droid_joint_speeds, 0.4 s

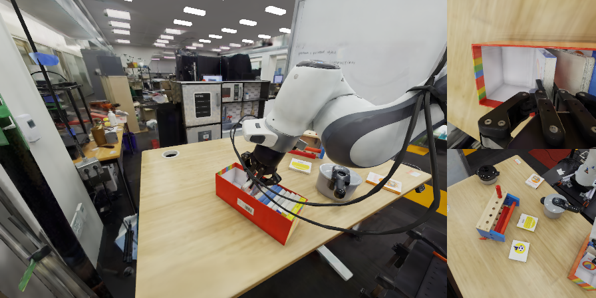R joints 24 15 13 -122 -21 153 -54, 525 374 94, 30 8 -95, -92 -26 -31, 13. Camera 241 647 406, 77 -46 -45, -50 -86 2

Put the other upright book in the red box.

[0.00, 0.00, 0.00, 0.01, 0.01, -0.02, 0.00, 0.70]
